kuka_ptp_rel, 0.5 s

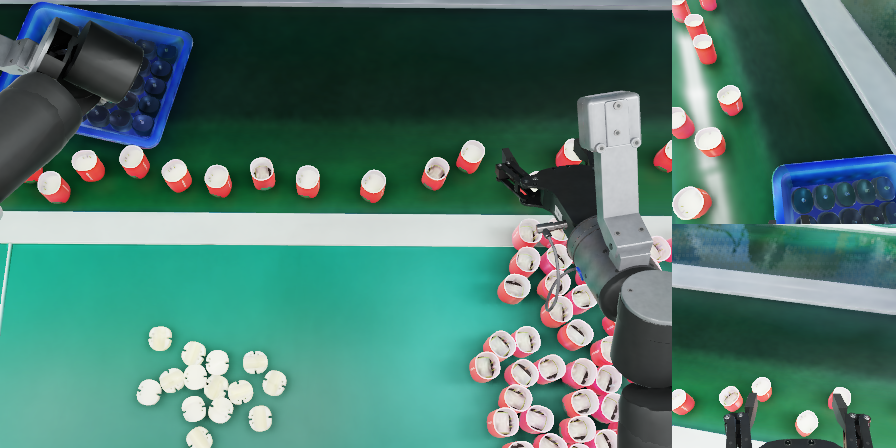R joints -8 14 4 -126 11 62 5, 469 -228 142, 81 11 -57, 14 -99 1, 70. L joints -67 29 84 -57 -134 -20 78, 570 363 49, 24 52 -82, 95 -29 10, 23. Camera 151 0 851, 32 -1 -95, 0 -100 1

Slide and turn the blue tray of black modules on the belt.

L: PTP_REL {A1 -0.84, A2 -7.24, A3 1.90, A4 12.22, A5 -1.95, A6 2.10, A7 1.10}
L: GRIP(22.0)
